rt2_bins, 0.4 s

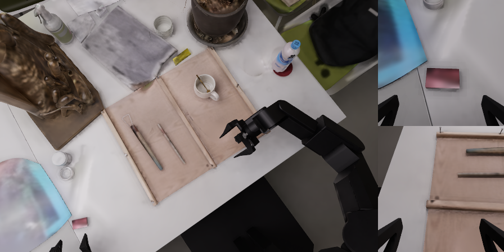R 388 -122 143, 0 81 -58, 100 -1 -1, 84. L 444 541 79, 68 -27 -68, -37 -93 0, 89. Camera 393 55 1065, 15 -11 -98, -58 -81 0

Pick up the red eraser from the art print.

0 127 129 127 128 128 128 41 131 127 121 129 128 127 49
